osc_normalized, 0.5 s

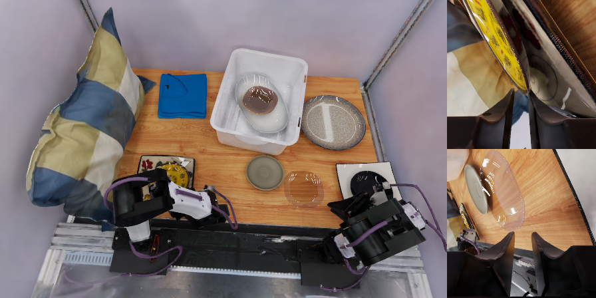R 142 -332 58, 63 47 -62, -35 -54 -77, 25. L 137 247 42, 57 58 -59, -58 -23 -78, 15. Camera -142 33 959, 47 2 -88, 6 -100 1

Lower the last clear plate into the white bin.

[-0.006, 0.000, 0.000, -0.004, 0.000, 0.007, 0.41, -0.076, -0.072, 0.350, -0.010, 0.006, 0.025, 0.64]
